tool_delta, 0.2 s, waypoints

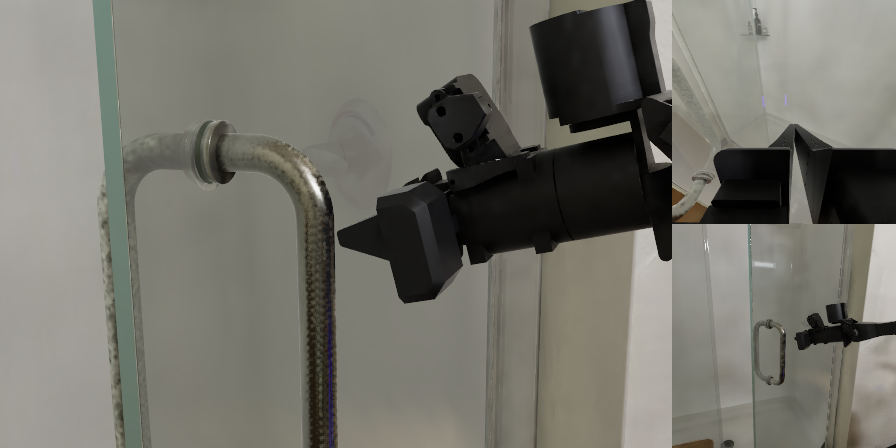R 13 134 554, -87 27 40, 41 -1 91, 0. Camera 422, 0 22 98, 100 0 0

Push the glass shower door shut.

R508498529496500501500
